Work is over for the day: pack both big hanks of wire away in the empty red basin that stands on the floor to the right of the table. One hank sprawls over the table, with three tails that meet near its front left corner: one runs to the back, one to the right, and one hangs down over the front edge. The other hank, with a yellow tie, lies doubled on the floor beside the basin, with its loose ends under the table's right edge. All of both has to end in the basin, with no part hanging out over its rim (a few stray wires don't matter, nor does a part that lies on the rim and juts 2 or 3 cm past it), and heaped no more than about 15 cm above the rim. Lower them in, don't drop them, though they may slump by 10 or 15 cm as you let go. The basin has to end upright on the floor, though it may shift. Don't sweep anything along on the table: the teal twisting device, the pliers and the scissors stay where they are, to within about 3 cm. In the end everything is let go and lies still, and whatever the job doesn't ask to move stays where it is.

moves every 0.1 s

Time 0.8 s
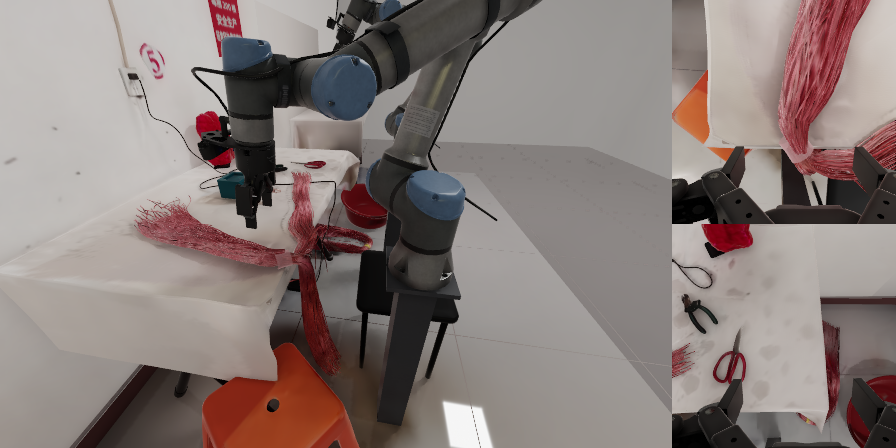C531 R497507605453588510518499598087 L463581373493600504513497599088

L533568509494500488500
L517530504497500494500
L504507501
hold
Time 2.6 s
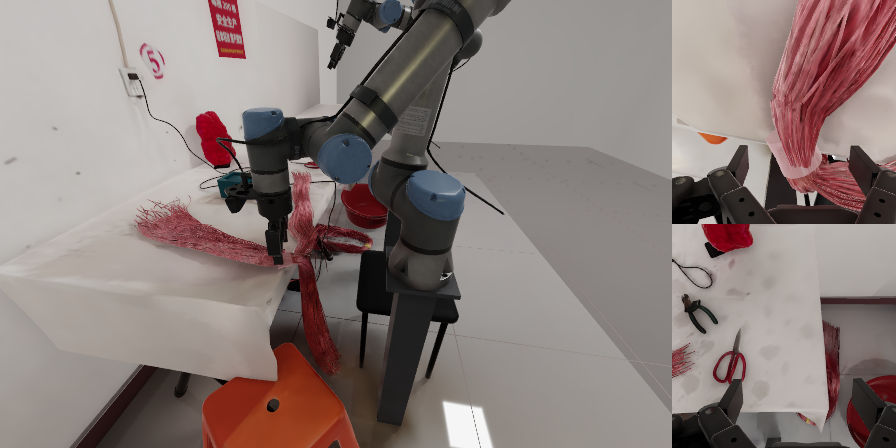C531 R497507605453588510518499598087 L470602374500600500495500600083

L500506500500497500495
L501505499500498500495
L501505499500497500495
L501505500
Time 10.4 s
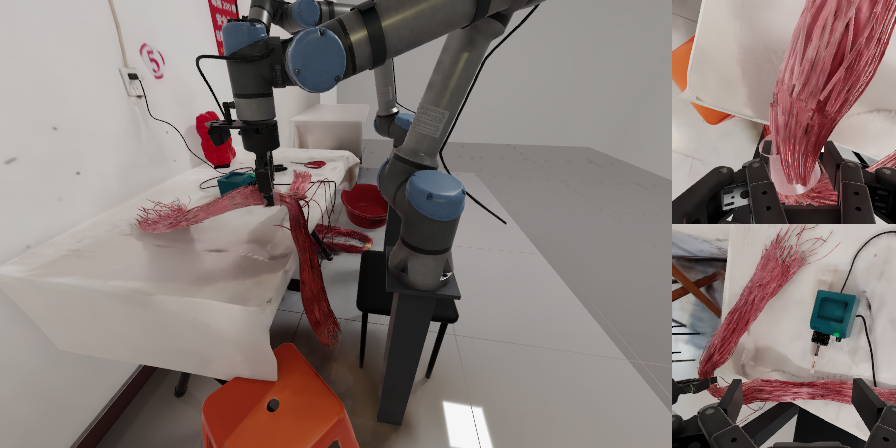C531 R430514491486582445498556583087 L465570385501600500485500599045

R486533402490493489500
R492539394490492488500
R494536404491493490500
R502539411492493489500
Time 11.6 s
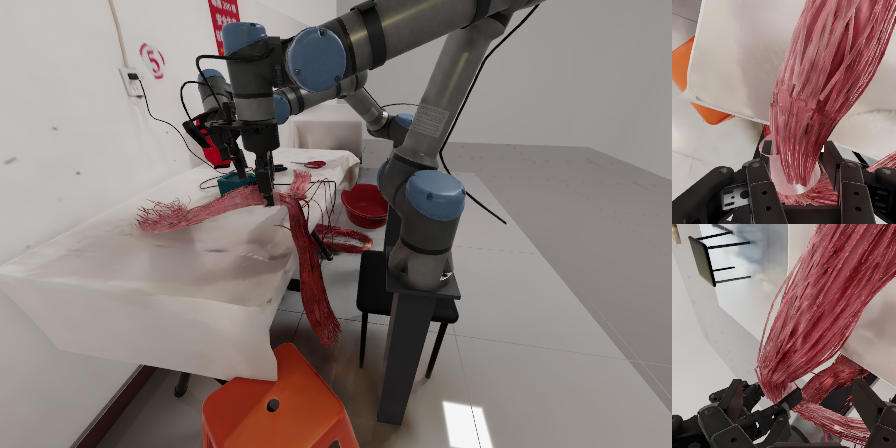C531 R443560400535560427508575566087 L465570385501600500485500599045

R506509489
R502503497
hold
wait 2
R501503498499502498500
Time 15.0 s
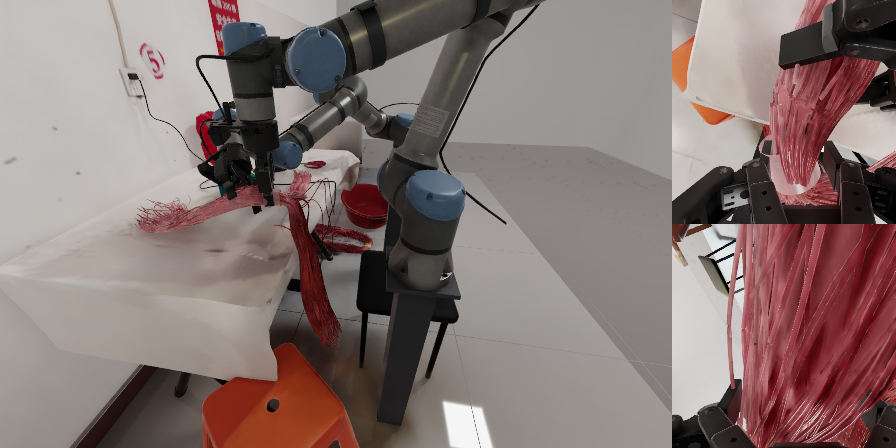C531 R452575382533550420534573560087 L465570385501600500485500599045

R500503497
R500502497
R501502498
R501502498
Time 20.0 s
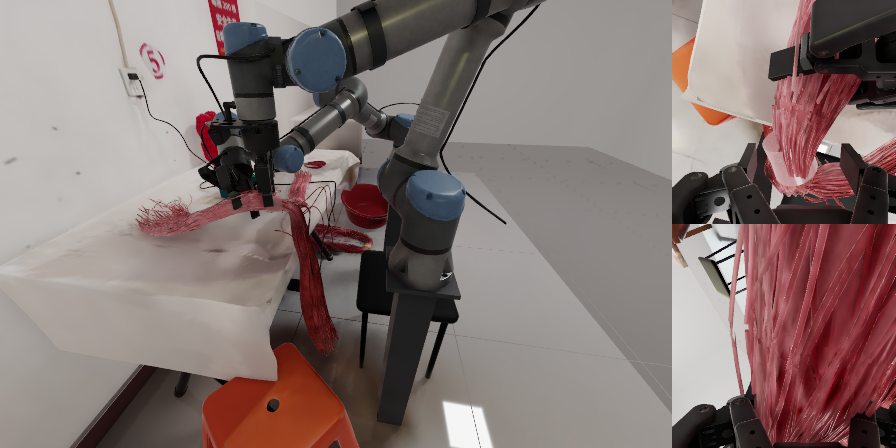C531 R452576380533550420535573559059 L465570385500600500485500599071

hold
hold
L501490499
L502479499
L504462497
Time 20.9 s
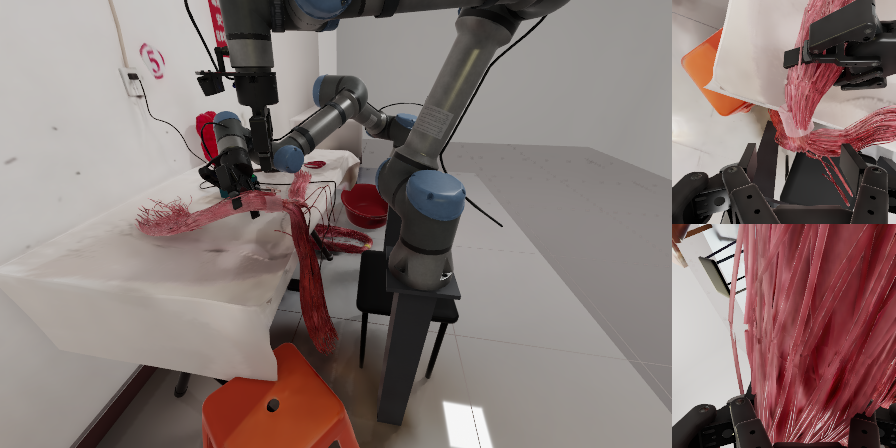C531 R452576380533550420535573559059 L467546382501600500485500599071

L503437480
L502438476500500500507
L501439474500500500507
L500440473500500500510
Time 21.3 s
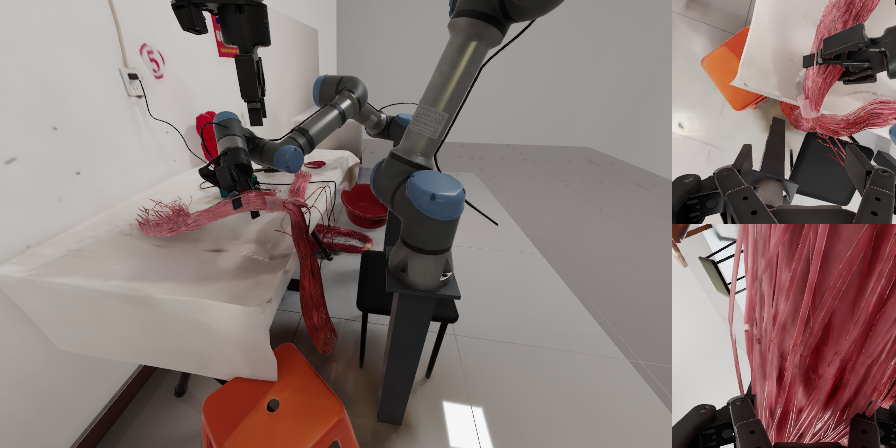C531 R453576380533550420535573559059 L468524374501600500485500599077

L500441473
L501441474500500500507
L501442474
L501449477500500500506
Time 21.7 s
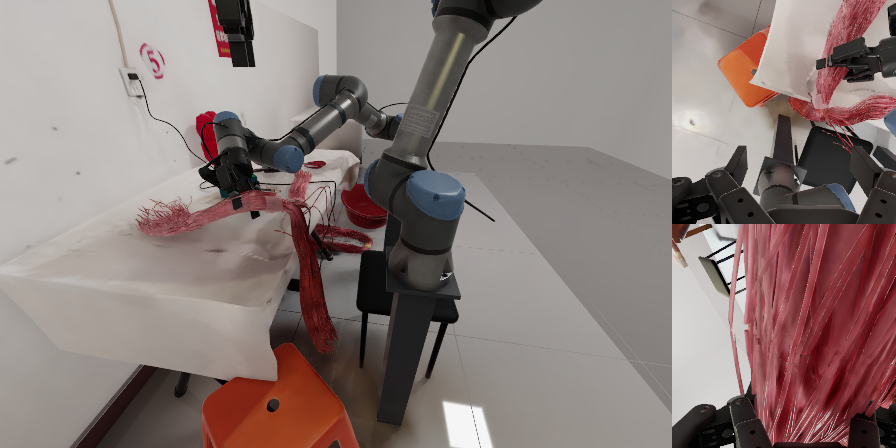C531 R453576380533550420535573559059 L468503365501600500485500599085

L500455479
L500468486
L500476489
L500489495
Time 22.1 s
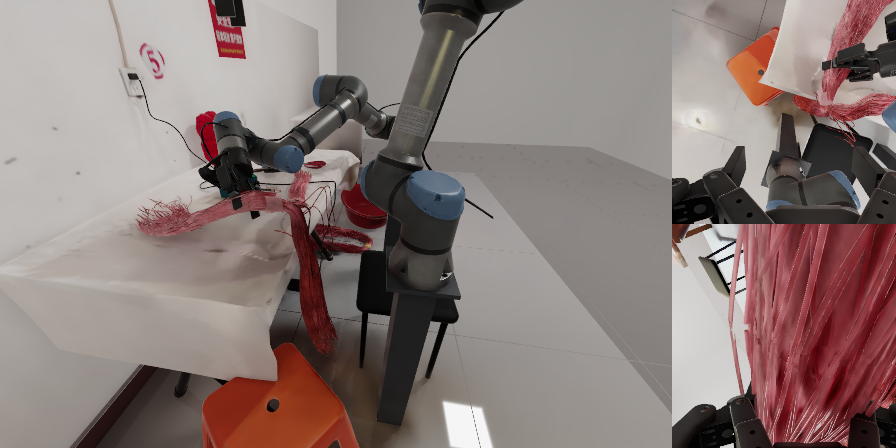C531 R453576380533550420535573559059 L468492360501600500485500599087

L500495497
hold
hold
R500490504
R501481508
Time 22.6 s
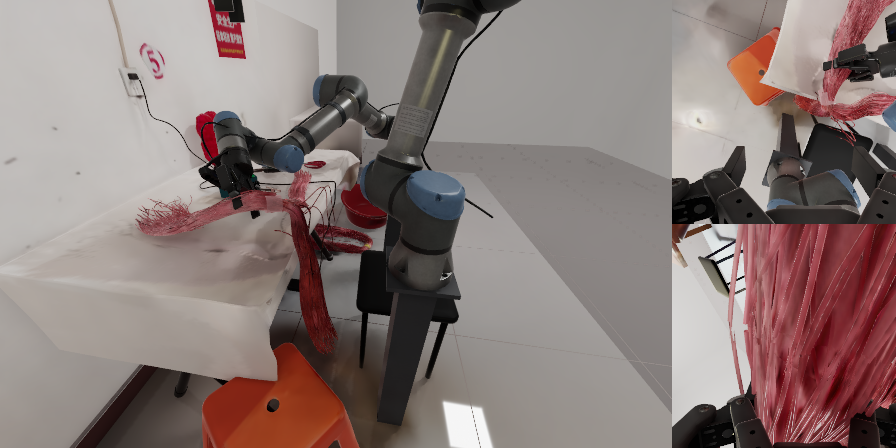C531 R453575381533550420535572559059 L468491359501600500485500599087

R502464514
R501454518
R502444522
R503440523
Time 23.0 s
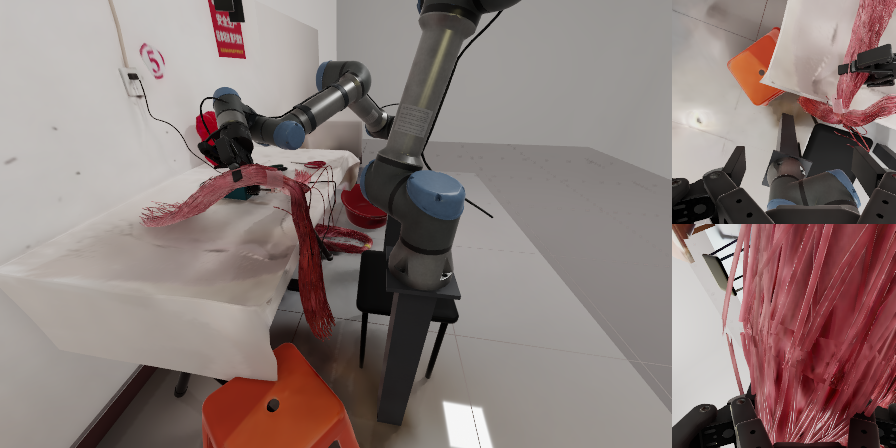C531 R454559387533550420535572559058 L468491359501600500485500599087

R503437524
R503437524
R503438525
R504438525
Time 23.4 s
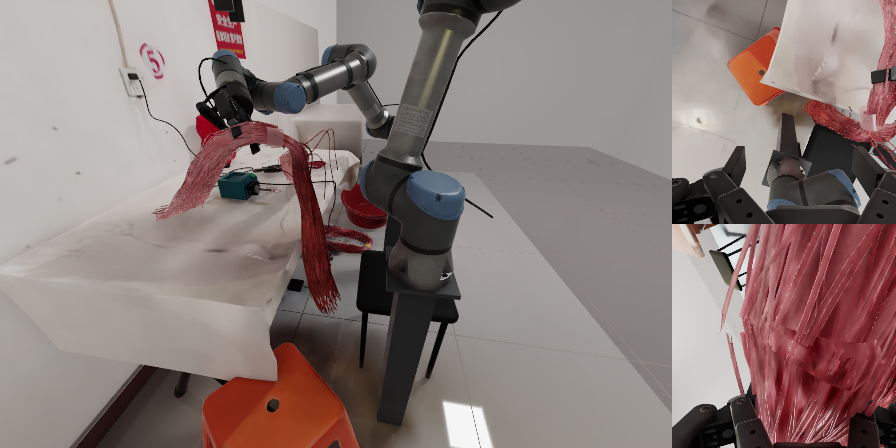C531 R455537396533550420535572559058 L468491359501600500485500599087

R505437524500501501490
R506437523499502501490
R507437523499504502490
R507438523499504502490
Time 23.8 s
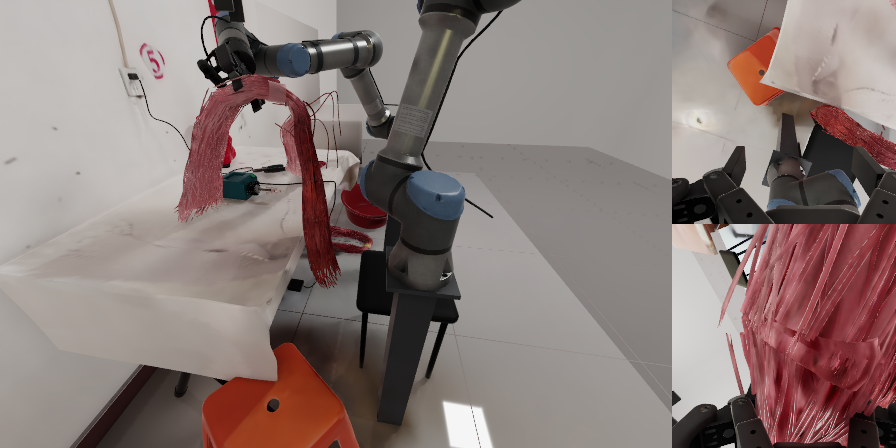C531 R457515404530550419536573558058 L468491359501600500485500599087

R508438523500505503490
R509438522500505503490
R510437522499507504490
R511438521499507504490
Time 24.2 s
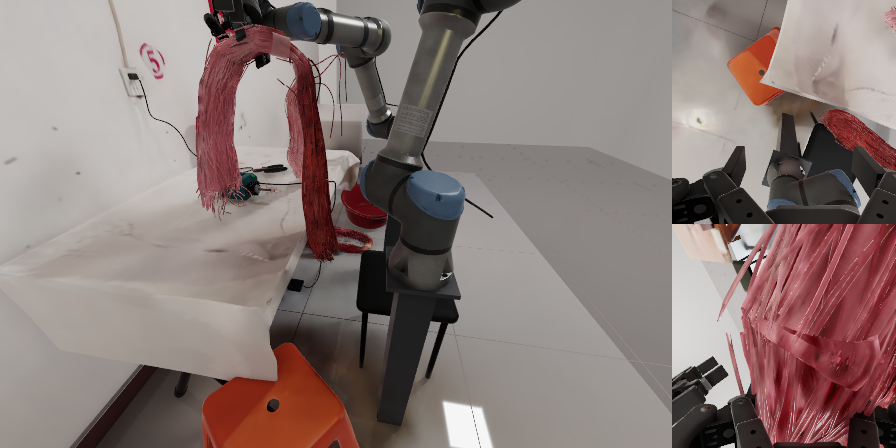C531 R461494412522551417537575555058 L468491359501600500485500599087

R512438522499508505490
R513438522499508505490
R514438524499509505490
R514441526499509504490
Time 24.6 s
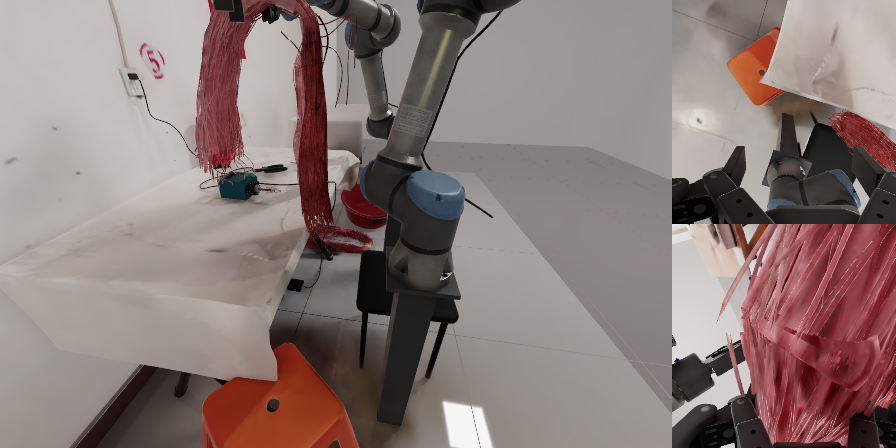C531 R465472420511551414538577551058 L468491359501600500485500599087

R515442529499510503490
R515444531499510502490
R517445533500511502490
R517446534500511502490
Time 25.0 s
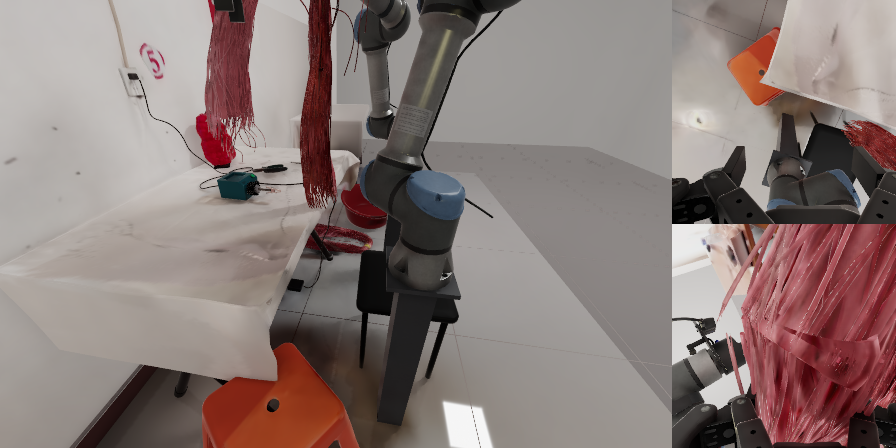C531 R471453431498551414542579545058 L468491359501600500485500599087

R518446537500512502490
R518447538499512501490
R518450540499513501490
R518451540499512501490
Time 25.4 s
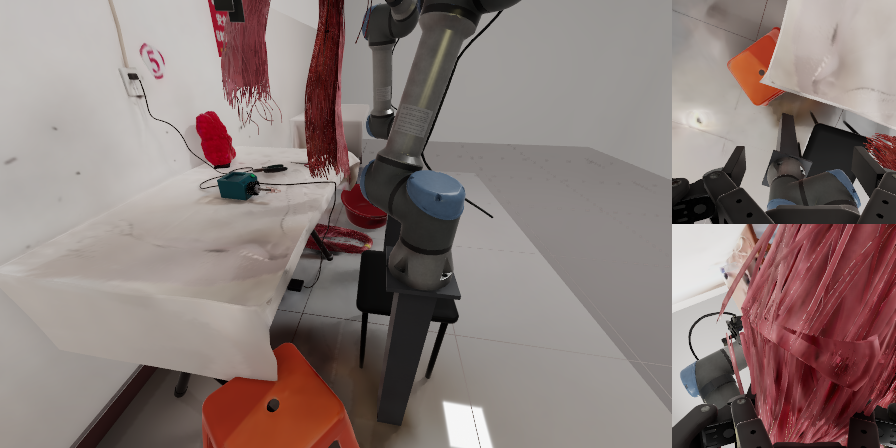C531 R477435444485550415548579538058 L468491359501600500485500599087

R516457536500511501490
R514463531500509500490
R510472522500507500490
R507479517499505500490
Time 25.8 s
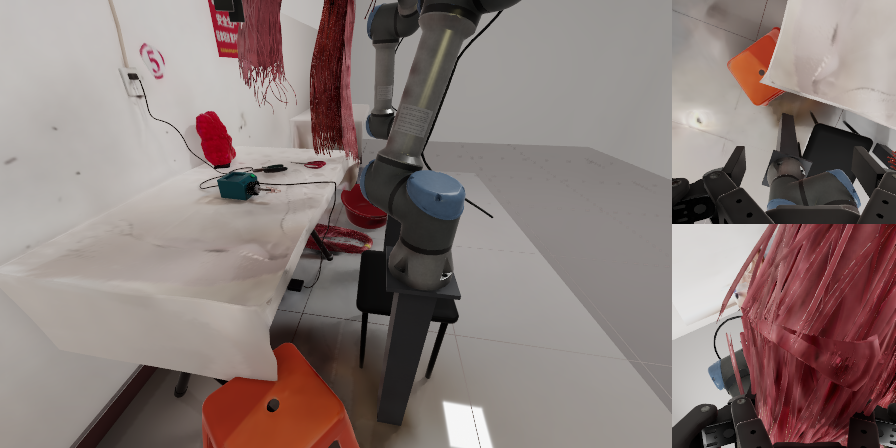C531 R482423455476551417551579533058 L468491359501600500485500599087

R503489508
R501494504
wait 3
R496500503500501501490
R487500512500504501490
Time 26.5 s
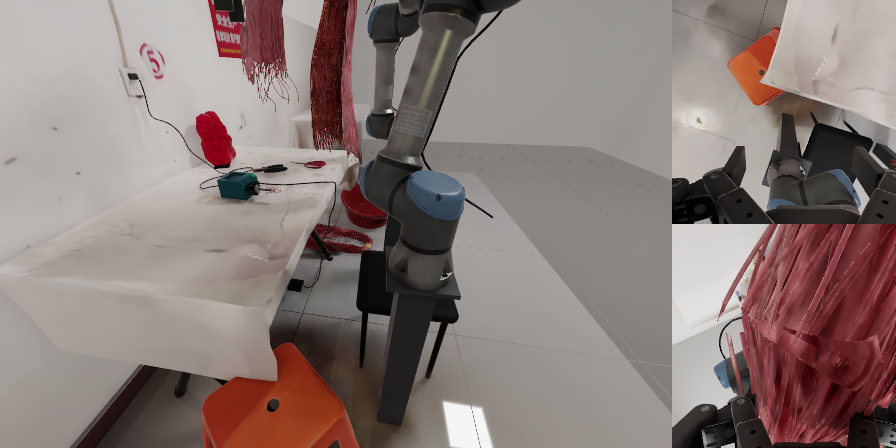C531 R482421457474550417552579532058 L468491359501600500485500599087

R473502527500508500490
R459502544500513500490
R447504561501517500490
R439504577501521500490
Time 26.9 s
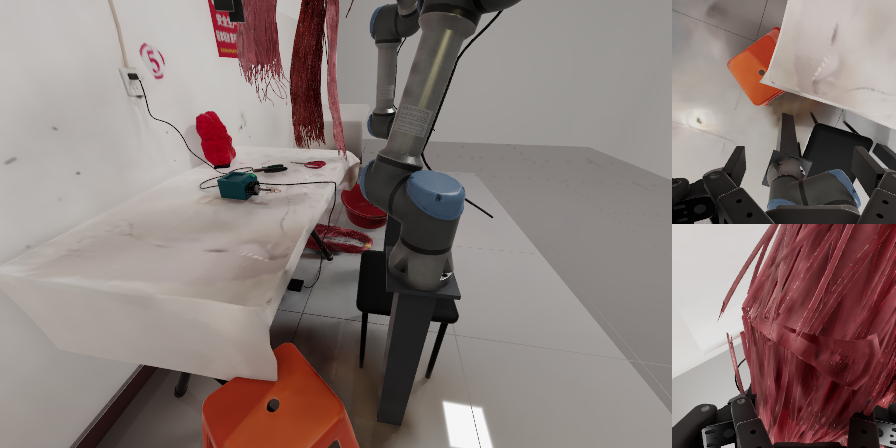C531 R467422473461551423556579523058 L468491359501600500485500599087

R435506595500524500490
R435507612500527500490
R437507629500530500490
R444507644500533500490
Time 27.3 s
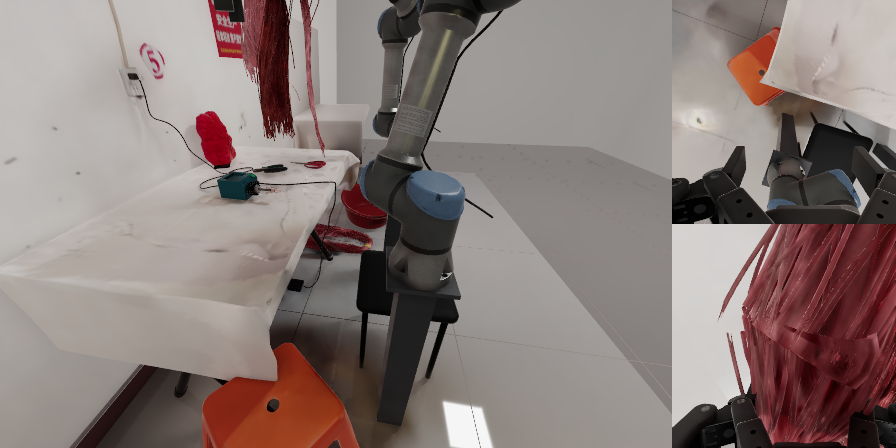C531 R444425514437551441561579503058 L468491359501600500485500599087

R467505597500522500490
R476505606500523500490
R483505625500527500490
R485506615500525500490
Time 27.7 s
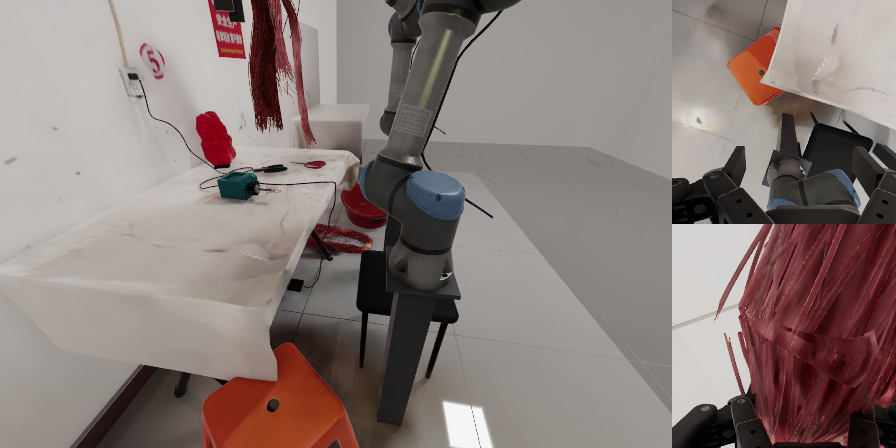C531 R434427557422552465559579483058 L468491359501600500485500599087

R497505618500525500490
R510507633500528500490
R510507623500526500490
R525505620501526501490
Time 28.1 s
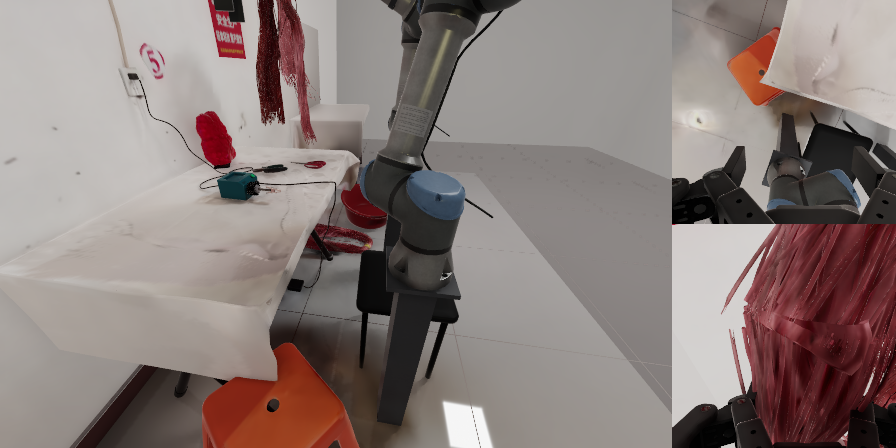C531 R436430599415552490552579466058 L468491359501600500485500599087

R540506631500529500490
R538507620500527500490
R551506612500526500490
R568507617500529501490
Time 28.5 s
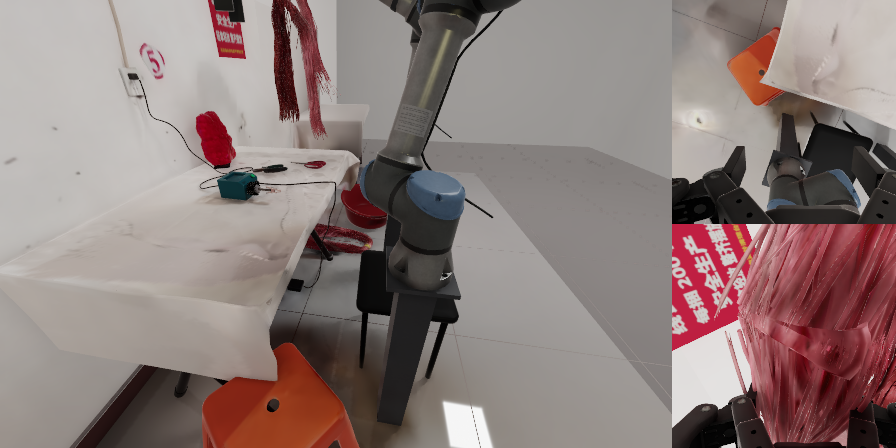C531 R451432641416552518538579451057 L468491359501600500485500599087

R563506607501526500490
R572505594500525501490
R588506595500527500490
R581506587500526501490
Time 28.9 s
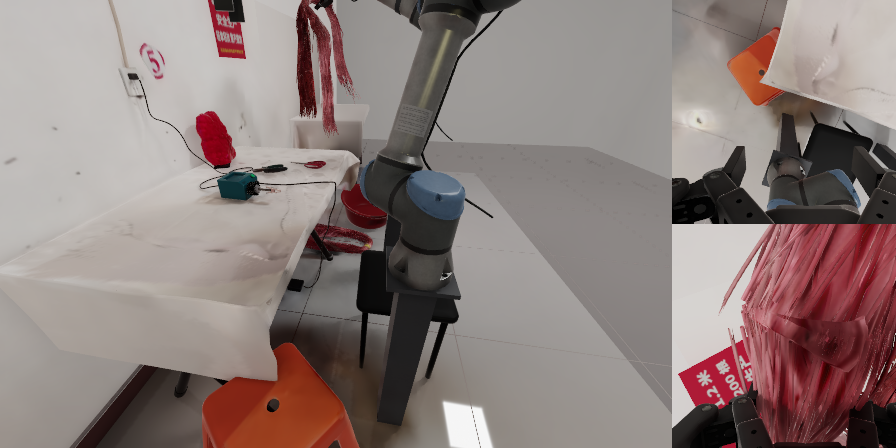C531 R481435680428552547518579441057 L468491359501600500485500599087

R585505573501524501490
R596507568501526501490
R589506562500523500490
R587504548500522500490
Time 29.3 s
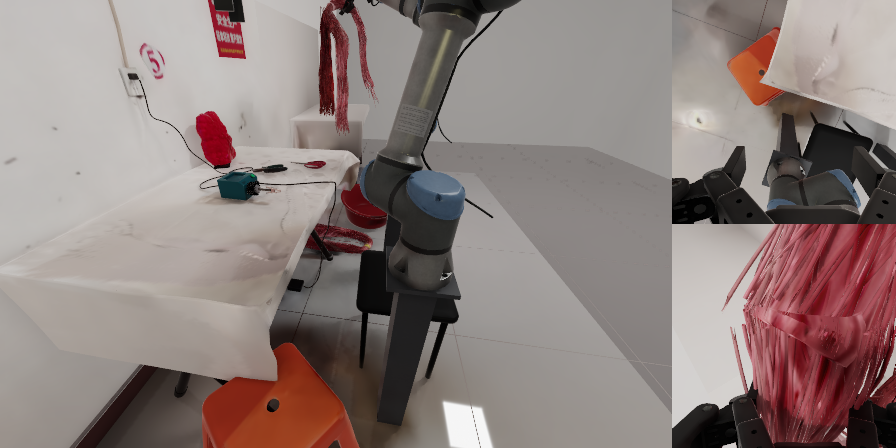C531 R510437702444551565501579439056 L468491359501600500485500599087

R594505543500522500490
R630508553501530500490
R619506538501527501490
R606506526501524501490
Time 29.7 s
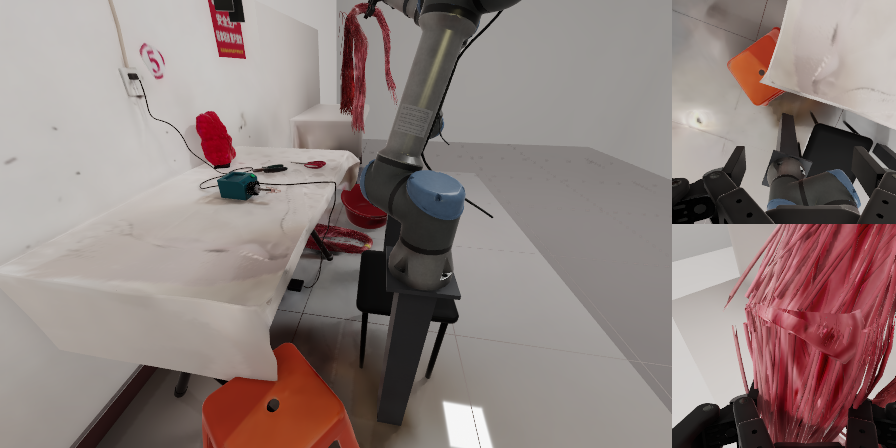C531 R550439717467551580481579442056 L468491359501600500485500599087

R590504516501520500490
R573504509501516500490
R554502504500512500490
R533502502500507500490
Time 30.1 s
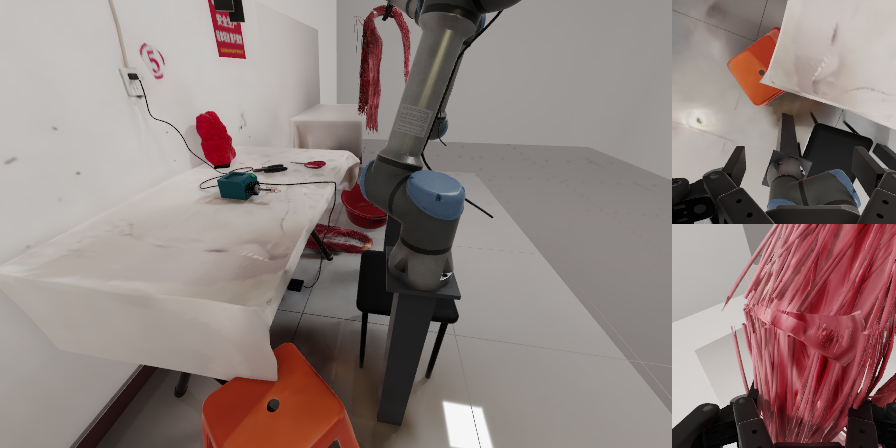C531 R574441721482550585471579447055 L468491359501600500485500599087

R514500501
R504499500
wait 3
R499501503
R496508513
